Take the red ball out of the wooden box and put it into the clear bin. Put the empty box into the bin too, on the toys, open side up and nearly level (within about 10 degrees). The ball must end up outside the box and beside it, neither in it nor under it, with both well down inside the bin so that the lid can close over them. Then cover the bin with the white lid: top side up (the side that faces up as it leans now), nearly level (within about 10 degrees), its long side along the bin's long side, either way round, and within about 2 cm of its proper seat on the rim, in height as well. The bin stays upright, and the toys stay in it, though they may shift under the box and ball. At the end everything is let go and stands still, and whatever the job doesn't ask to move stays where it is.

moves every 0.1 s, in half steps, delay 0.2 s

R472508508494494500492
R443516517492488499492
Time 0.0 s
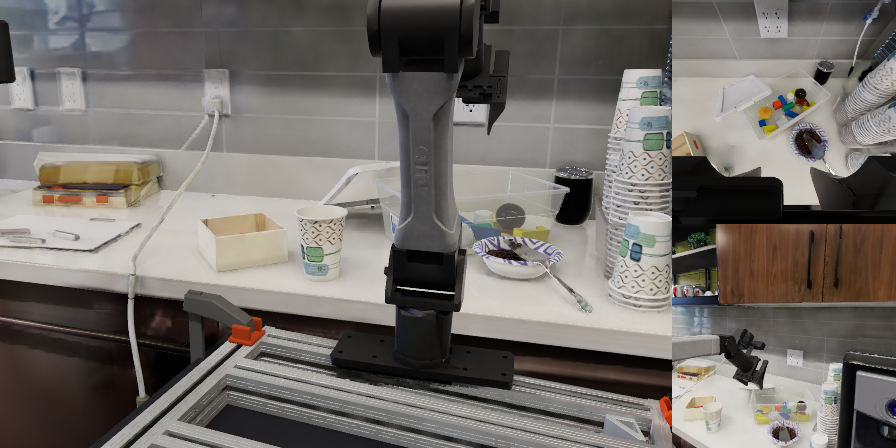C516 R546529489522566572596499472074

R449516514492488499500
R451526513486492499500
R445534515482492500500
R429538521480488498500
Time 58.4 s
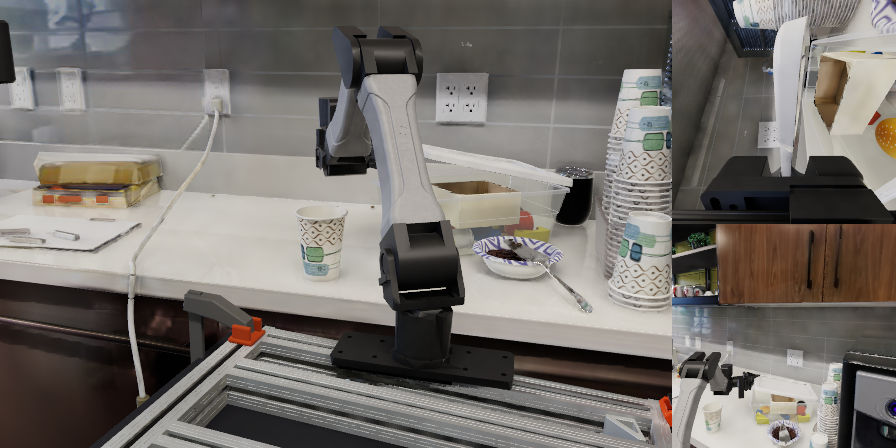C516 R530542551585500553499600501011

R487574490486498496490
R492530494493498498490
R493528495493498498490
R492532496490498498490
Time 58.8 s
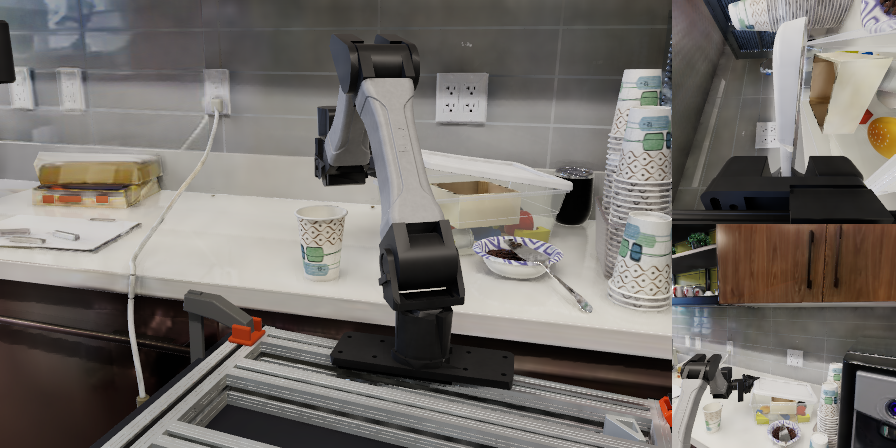C516 R530544551585499552499600503011

R490534495490498498490
R490532495490498498490
R492532496490498498490
R492532496490498498490
R492532496490498498490
R492532496490498498490
R493530495493498498490
R495528497493498498490
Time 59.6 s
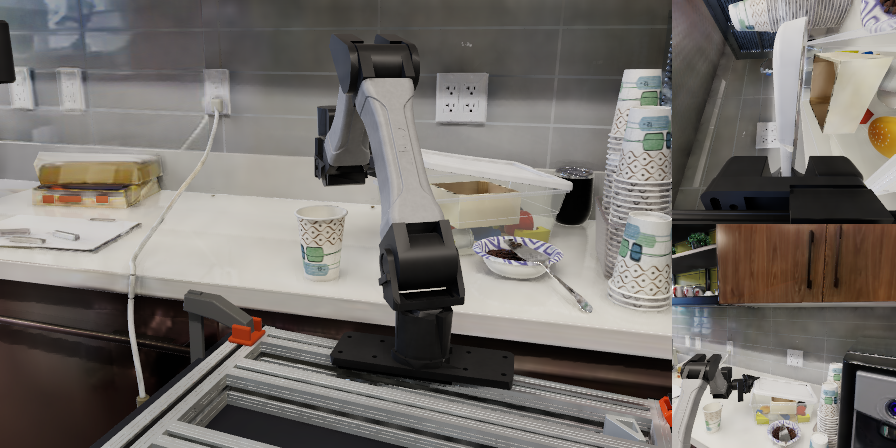C516 R529544551585500552499600502011

R497522497
R500516500
R500516500
R501514502
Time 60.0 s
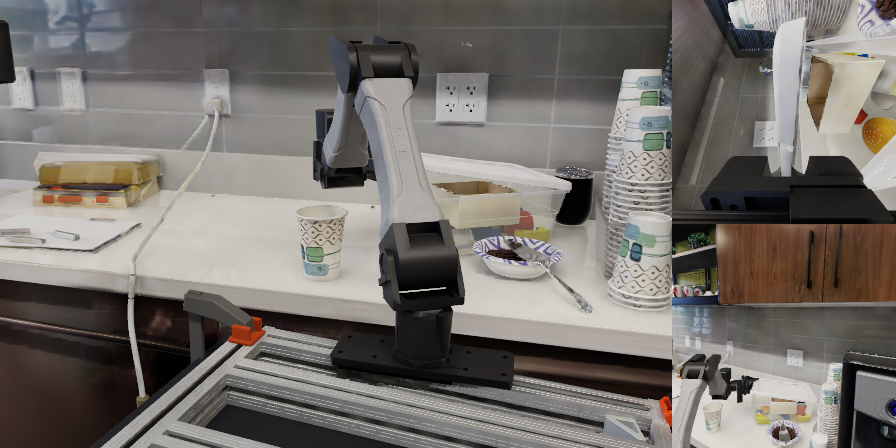C516 R528546550585500553500600500011

R501510502
R501506502
hold
hold
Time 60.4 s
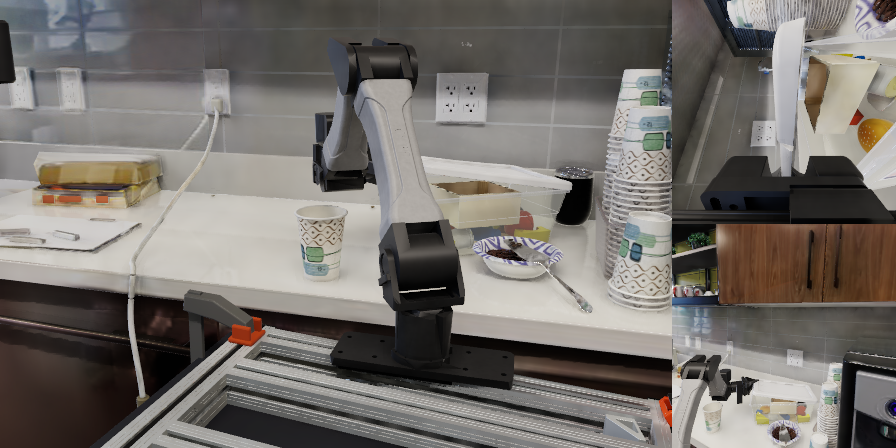C516 R528548550585501553500600499011

hold
R501498502500500500514
R501498502500500500514
R501498502501500502513
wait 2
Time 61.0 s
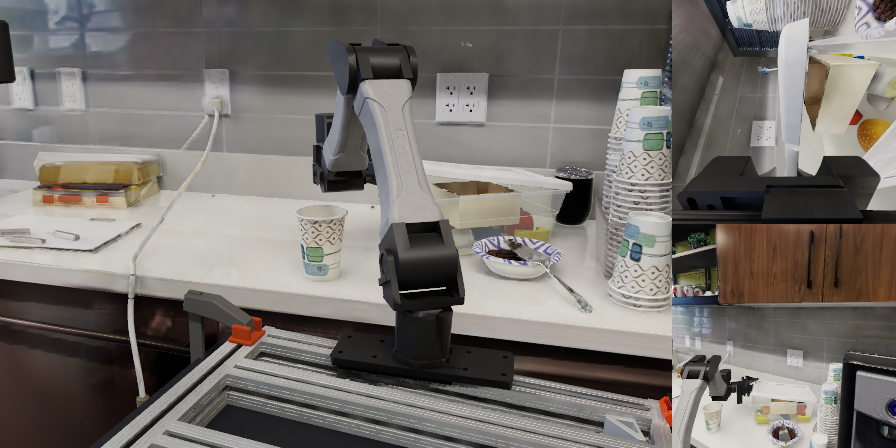C516 R528548550585501553500600499023

hold
hold
R497498503501500504500
R491498505502500509500
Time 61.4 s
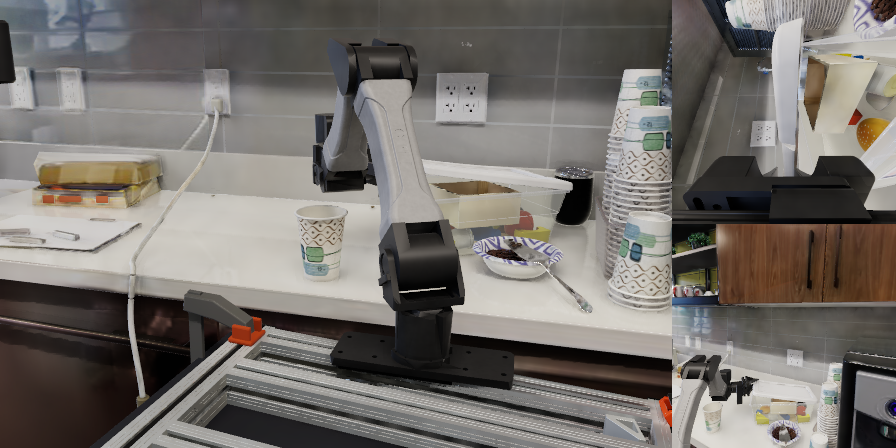C516 R528548550585501553500600499023

R484496503506500513500
R475488505511498517500
R468490496511496517500
R459504482505492515500
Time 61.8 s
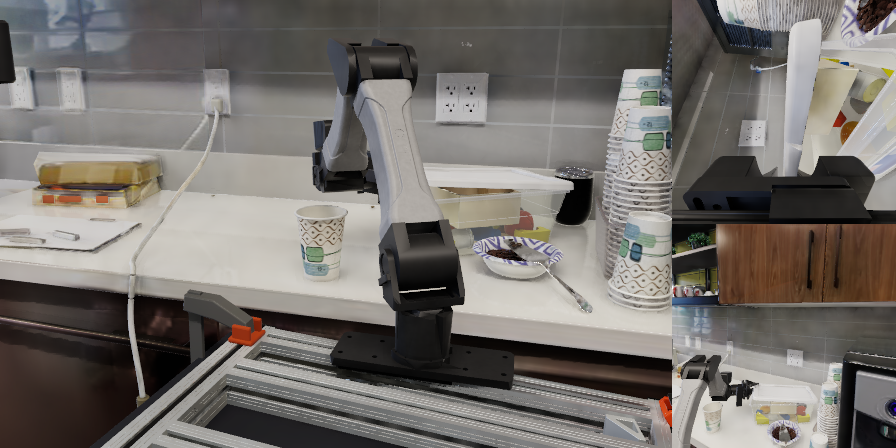C516 R529555549586507551496600492023

R448506482502488512500
R446500483503488510500
R451482486505488509500
R443482485504484507500
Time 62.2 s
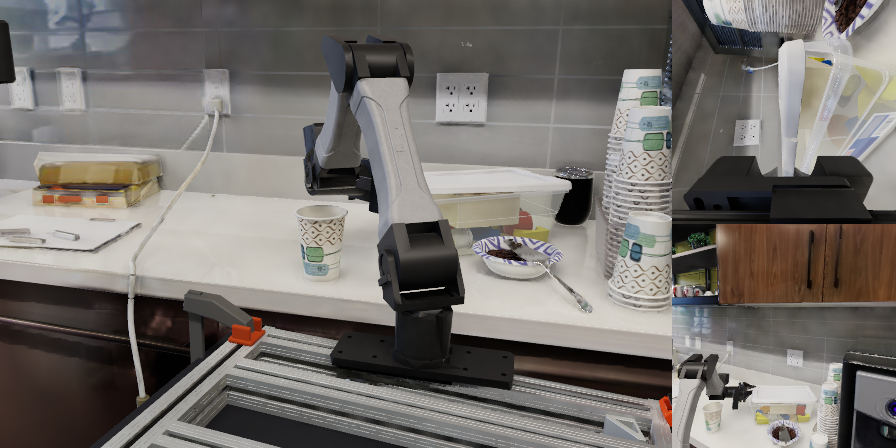C516 R524558547584512553491599491023

R436472483502476506540
R435462482501470504540
R448450479497462500537
R459446477493458495516
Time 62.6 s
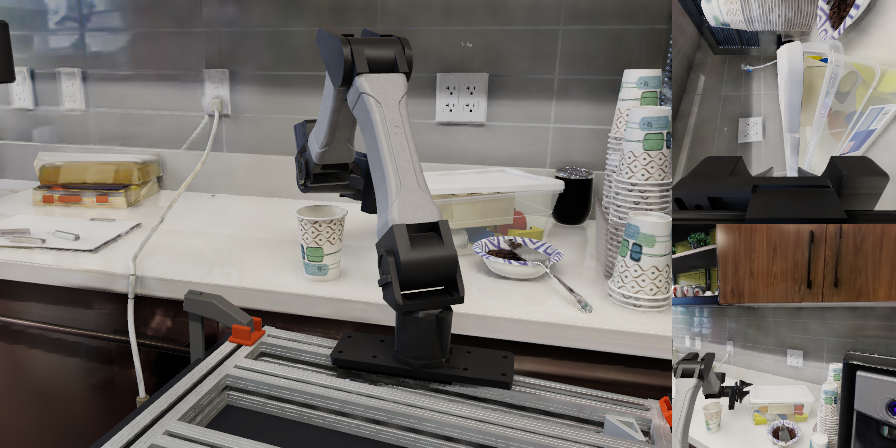C516 R519554545582512557488599496058

R464434473492454491505
R465414472497454490500
R467410489505466493500
R467418504509476495500
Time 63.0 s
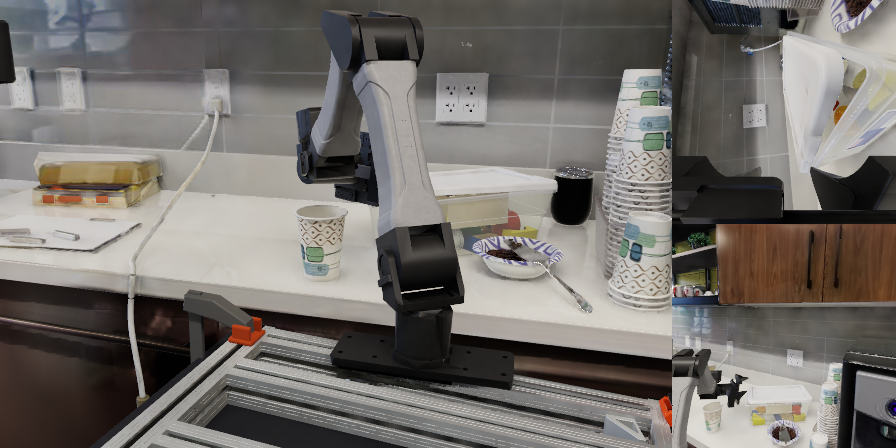C516 R514548540568513572491599490074

R478450505506486498500
R487464503503492497500
R493462501506496498500
R496462501507498499500
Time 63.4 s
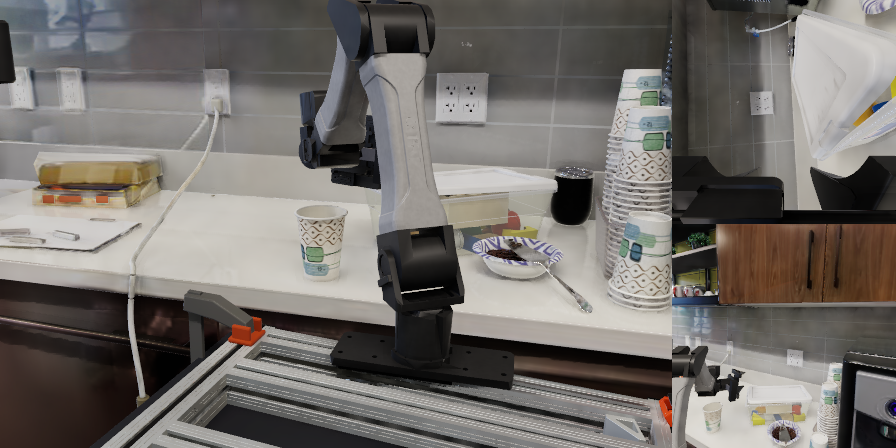C516 R511543540562512577492599491074

R496462501507498499500
R496462501507498499500
R497462500507498499500
R497466500506498500500
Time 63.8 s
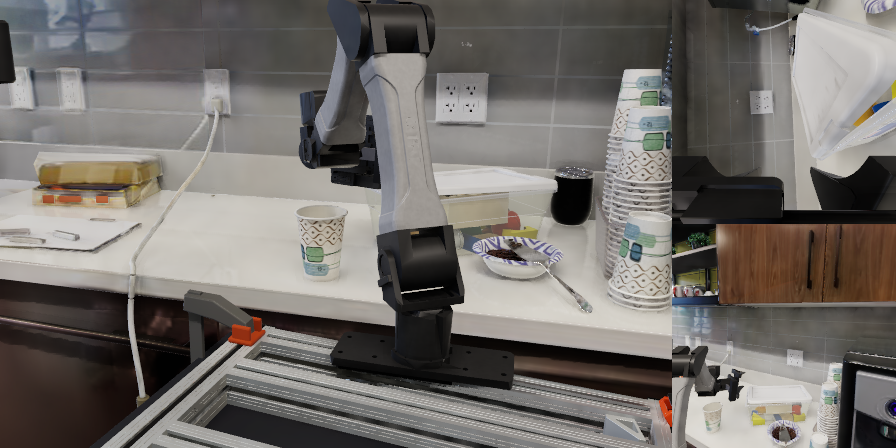C516 R511543540562511578493599491074

R498476501
R497488503
R498498504
hold
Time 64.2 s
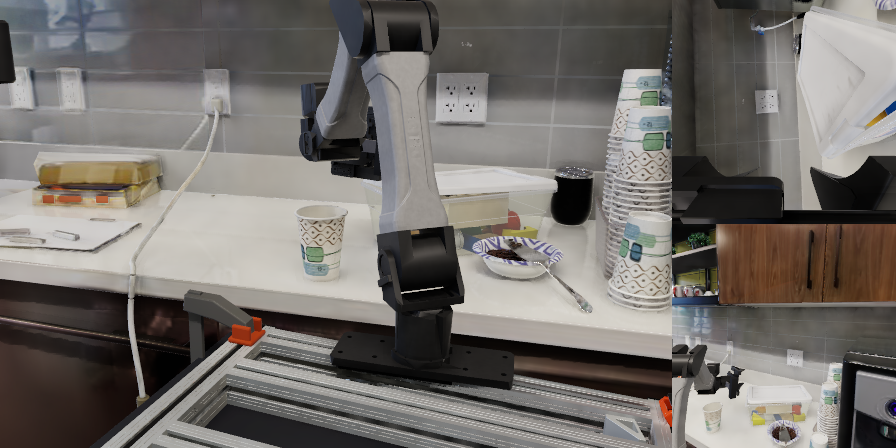C516 R511538540561509578493600493074

hold
hold
hold
hold
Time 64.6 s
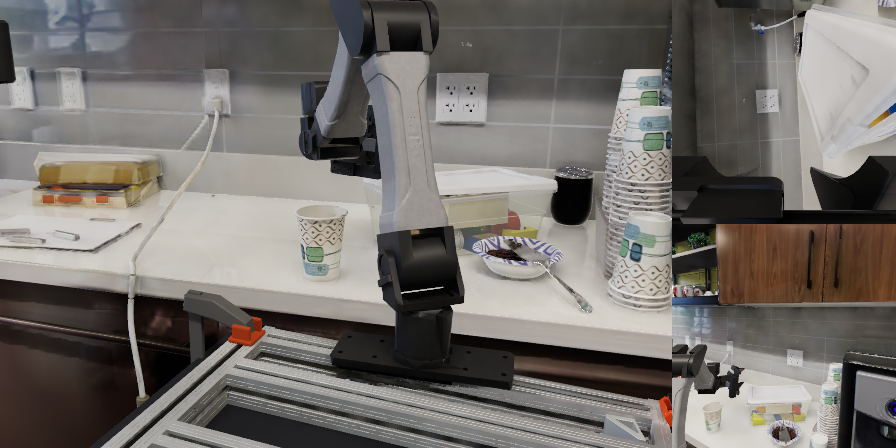C516 R510538540561509579493600493074

R495532507487504498500
R492562512475508495500
R493554511480508496500
R498560504479514494500
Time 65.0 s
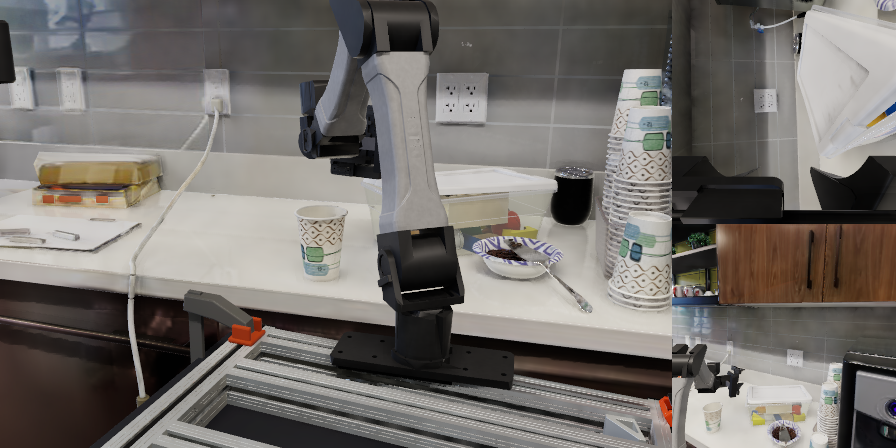C516 R510540541562514578495599486074

R506566498472518492500
R507568496469522492500
R507566496471524493500
R523572499478524495500
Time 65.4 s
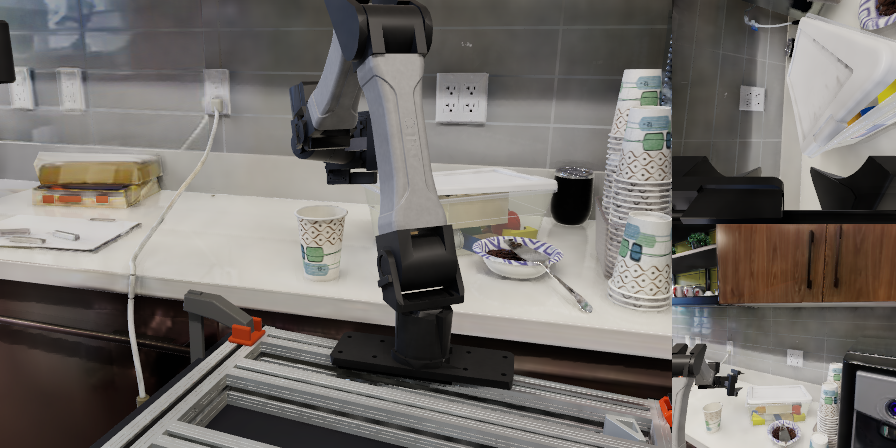C516 R509548541566524571499595469074

R537578503485524497500
R544582505489522496500
R546578508490518495500
R554556511495514497500
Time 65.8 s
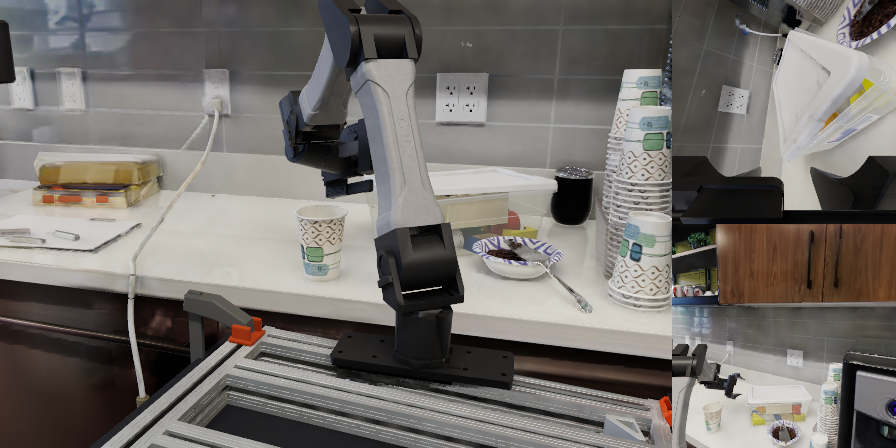C516 R509556542571531563499590457074

R555538516496512495500
R550526518497508497500
R541528518495504497500
R536534517493502498500
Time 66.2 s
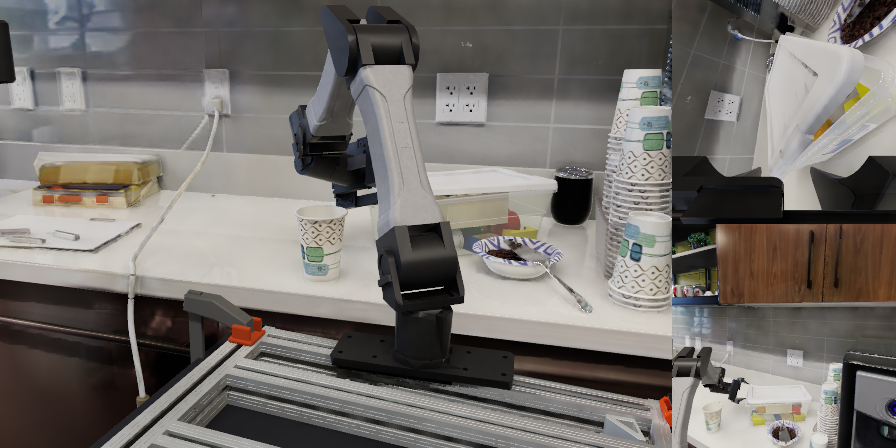C516 R517561544575531558496590457074

R540534516492504496500
R545534516493504495500
R549534514493506495500
R535516504495504497500
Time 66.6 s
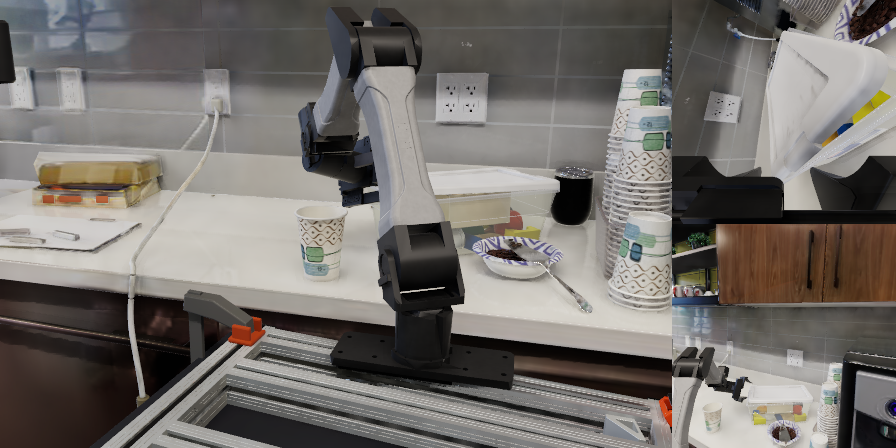C516 R519561547574532560496590457074

R520496493497502497500
R513496491
R516498491
R516496491
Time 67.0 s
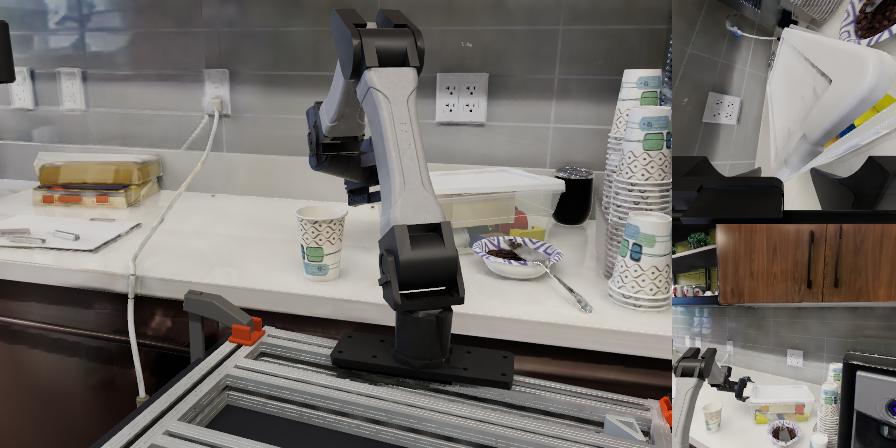C516 R521561548574532560497590456074

R516496491
R516496491
R515496493
R515498493
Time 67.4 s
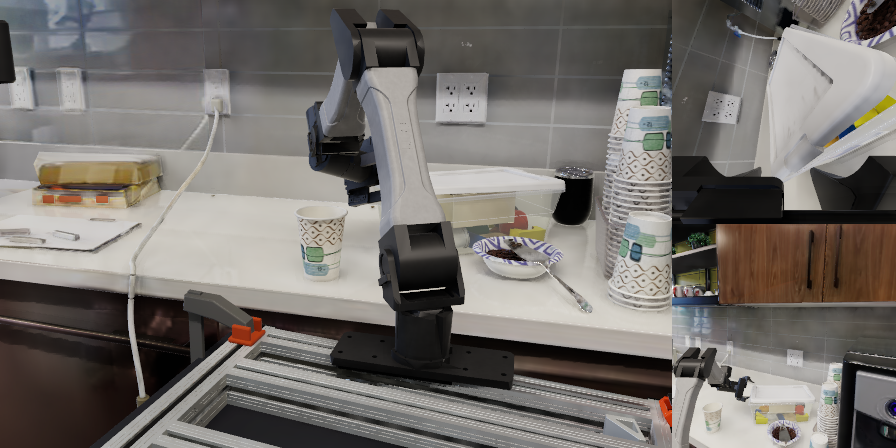C516 R521561548574532560498589455074

R513500491
R513500491
R512502492
R510502494
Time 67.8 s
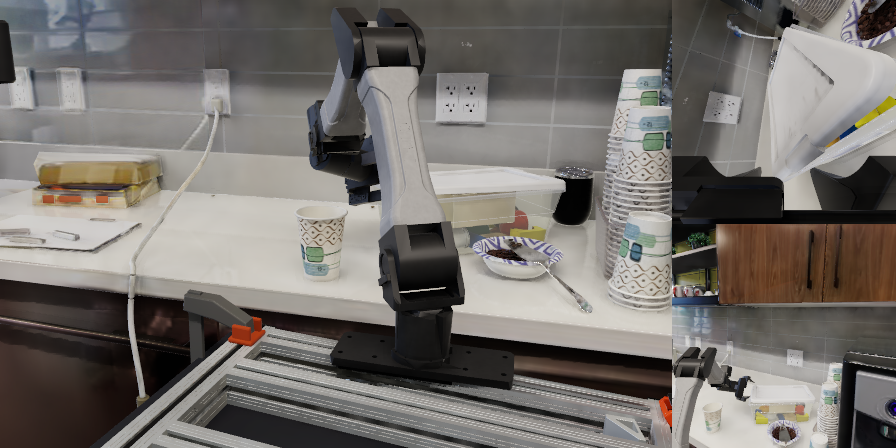C516 R521560548573532560497590456074

R507502496
R505504496
R505502496
R503502497
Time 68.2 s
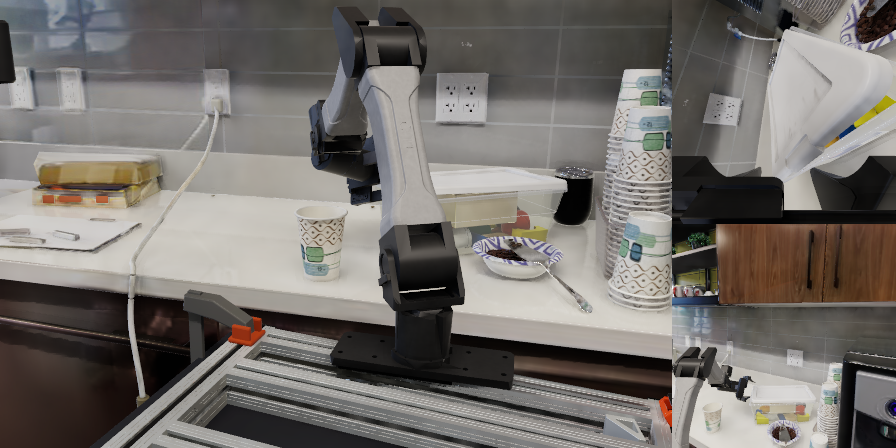C516 R522560548574532560497590456074

hold
hold
hold
hold
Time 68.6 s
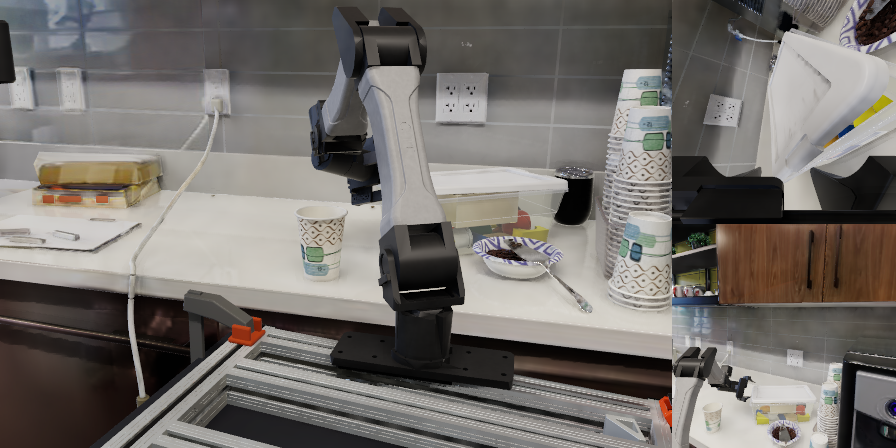C516 R522560547574531559497590456074

R478490495503500500500
R455476491
R447468474503494497500
R439456468507486499500
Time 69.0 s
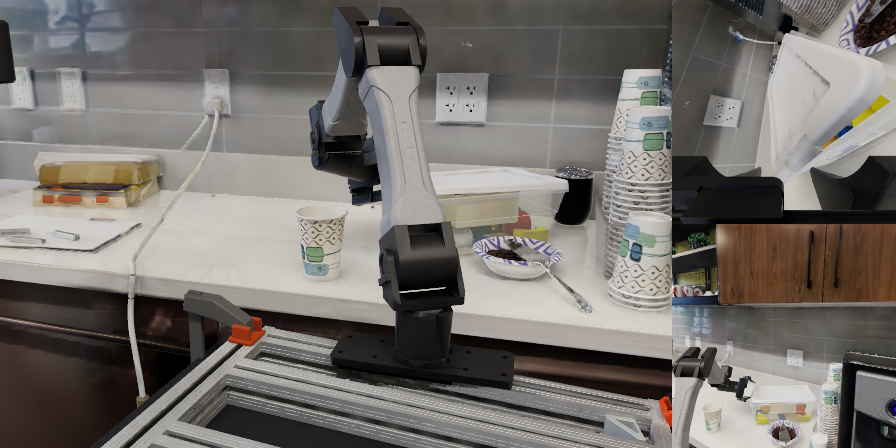C516 R523561545576531556498588453074

R434434469510480502500
R437424472508476501500
R450436490508480501500
R460454502505484503500
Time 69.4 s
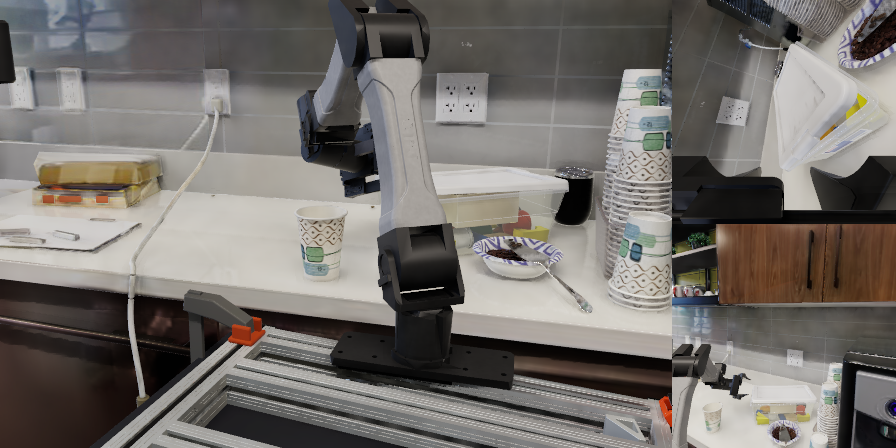C516 R518552541575528560501591458074

R467486507500486503500
R468502509497488503500
R468504509497488503500
R468504509497488503500
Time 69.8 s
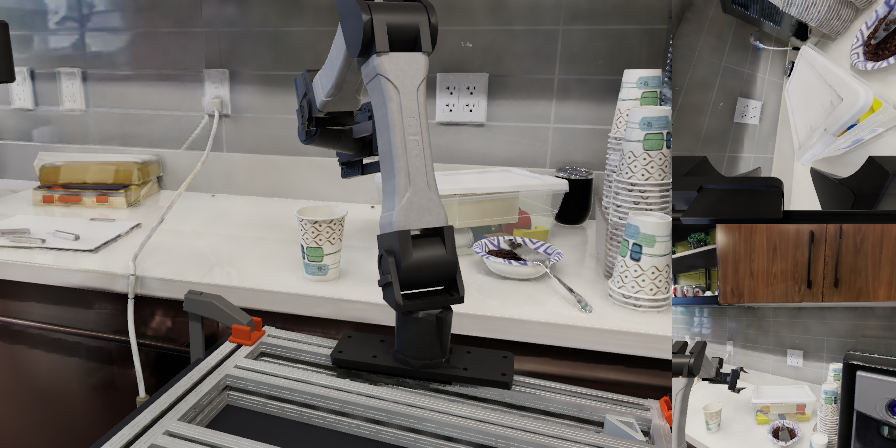C516 R516544539573524563502593462074

R467504510498488504500
R467502510498488504500
R468502509498488504500
R474500509500490503500
R484498509501494502500
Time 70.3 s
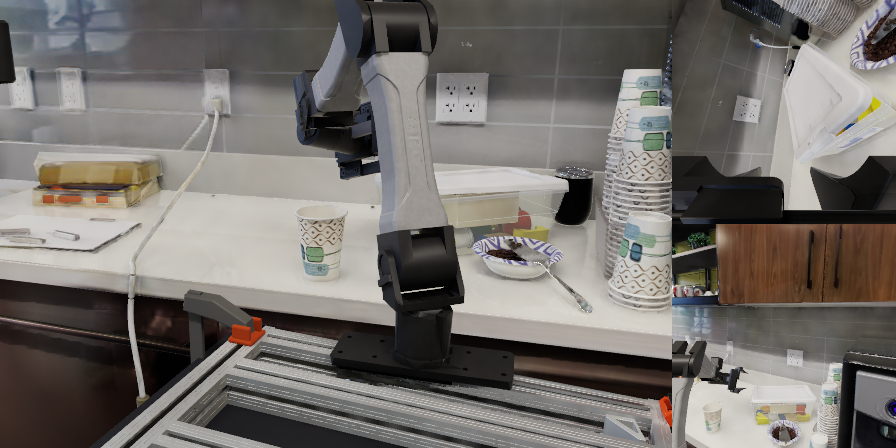C516 R514545539572525565503592461074

R492496506
R497496505
R497496505
R498496504
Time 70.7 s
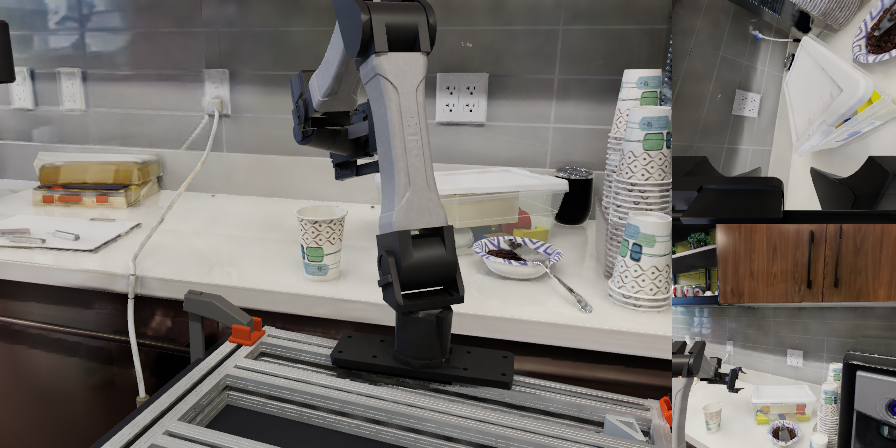C516 R513545540570526567503592460074

hold
hold
R501504502
R501504502
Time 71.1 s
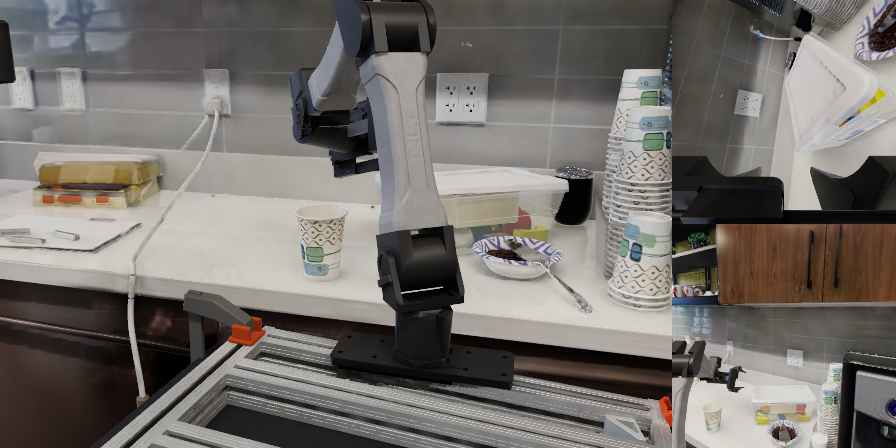C516 R512544540569525567503592462074

R501504502
R502506499
R502506499
R502506499
R502506499
R502506499
R502506499
R502506499
R502506499
R502504499
hold
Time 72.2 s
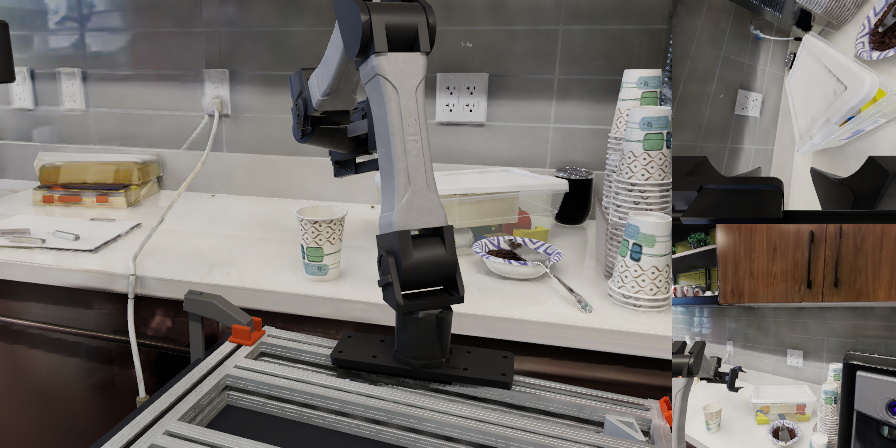C516 R512544540569526567503592462074

hold
hold
hold
hold
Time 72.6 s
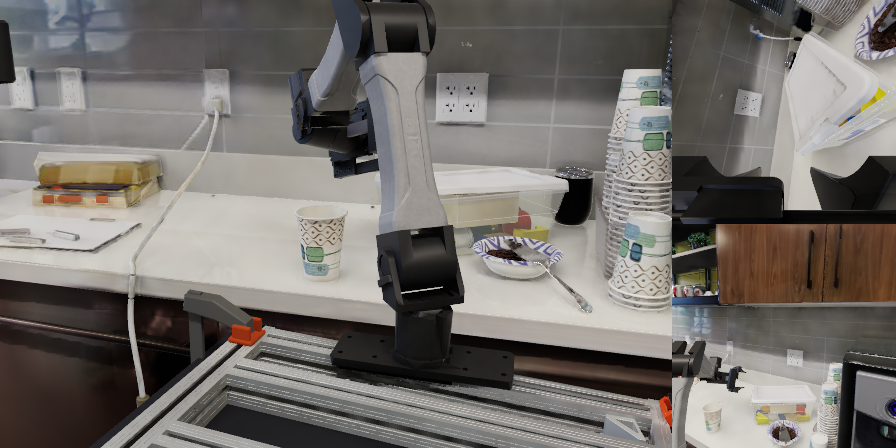C516 R512544540570526567503592462074

done
